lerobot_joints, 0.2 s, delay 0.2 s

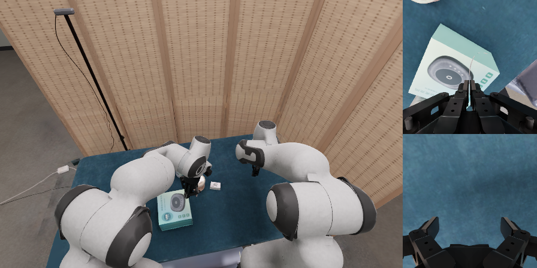R joints -3 -6 -4 -142 -2 136 53, 460 -303 188, 0 -1 -100, -98 22 0, 85. L joints -13 -4 -19 -138 3 113 -28, 333 55 183, -26 25 -93, -77 -63 4, 2. Camera -123 10 1106, 68 -4 -73, -6 -100 -1
{"right_j1.pos": -2.6, "right_j2.pos": -6.1, "right_j3.pos": -3.7, "right_j4.pos": -142.0, "right_j5.pos": -1.9, "right_j6.pos": 135.9, "right_j7.pos": 52.8, "right_grip.pos": 100, "left_j1.pos": -13.3, "left_j2.pos": -4.4, "left_j3.pos": -19.4, "left_j4.pos": -137.9, "left_j5.pos": 2.9, "left_j6.pos": 112.9, "left_j7.pos": -27.9, "left_grip.pos": 3}

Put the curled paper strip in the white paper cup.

{"right_j1.pos": 0.3, "right_j2.pos": -4.5, "right_j3.pos": -0.5, "right_j4.pos": -143.7, "right_j5.pos": -0.4, "right_j6.pos": 139.1, "right_j7.pos": 57.8, "right_grip.pos": 100, "left_j1.pos": -9.4, "left_j2.pos": -0.6, "left_j3.pos": -16.2, "left_j4.pos": -134.9, "left_j5.pos": 7.6, "left_j6.pos": 103.6, "left_j7.pos": -33.8, "left_grip.pos": 0}
